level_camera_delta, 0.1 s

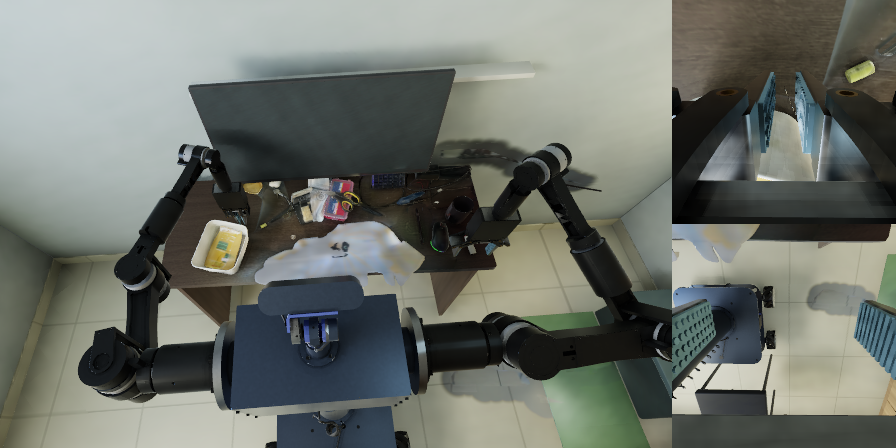R 359 947 450, -4 100 -1, 100 4 5, 84. L -372 1184 703, 1 100 -1, 100 -1 5, 14. Camera 1247, -2 87 50, 100 2 0

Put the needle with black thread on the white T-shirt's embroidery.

R500500500500500500500 L500501499500501500499
